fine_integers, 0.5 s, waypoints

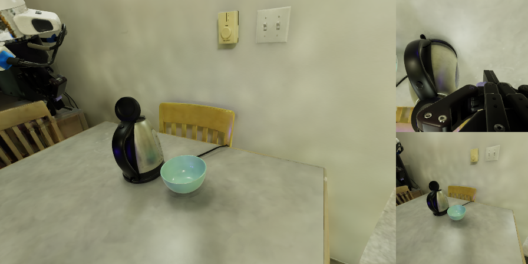R 521 90 322, 22 18 -96, -19 97 14, 0. Camera 279 -473 460, 76 46 -45, 48 -87 -8
52112,9038,32184,-2462,28803,2432,0

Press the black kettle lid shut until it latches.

61123,1132,32585,-4574,26382,1131,0
